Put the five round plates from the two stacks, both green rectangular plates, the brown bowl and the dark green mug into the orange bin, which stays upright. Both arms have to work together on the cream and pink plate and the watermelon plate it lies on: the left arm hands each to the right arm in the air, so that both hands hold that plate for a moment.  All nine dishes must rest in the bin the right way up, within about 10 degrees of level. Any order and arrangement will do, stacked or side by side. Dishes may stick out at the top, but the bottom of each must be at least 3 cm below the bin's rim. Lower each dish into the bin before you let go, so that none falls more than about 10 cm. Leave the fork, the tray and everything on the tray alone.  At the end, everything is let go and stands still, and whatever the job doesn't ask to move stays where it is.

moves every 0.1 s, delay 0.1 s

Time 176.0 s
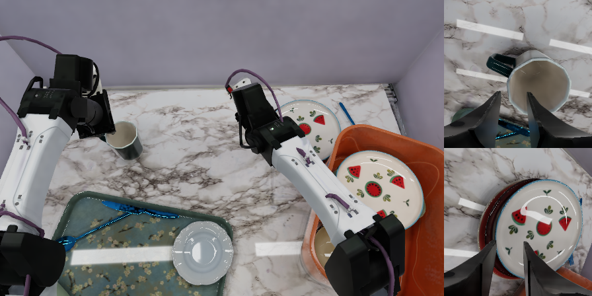C563 R530667351514569571579449534032 L424661344487587548596500527031

R512537487492508492500
R514537485492508491500
R516535484492507491500
R517535483491507491500
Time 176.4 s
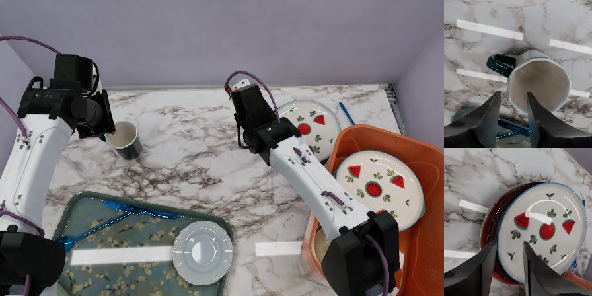C563 R530669352514568572579449533032 L424661344487587548596500527031

R519538481490507491500
R520539479489507491500
R520539479489507490500
R520539478489507490500
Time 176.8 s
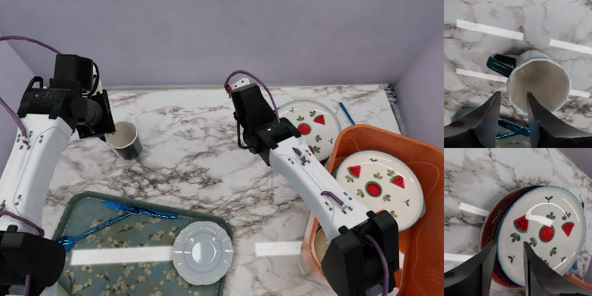C563 R529669353514568572580449532032 L424661344487587548596500527031

R520537479489507490500
R520537478489507490500
R520536478489507490500
R518534479489507491500
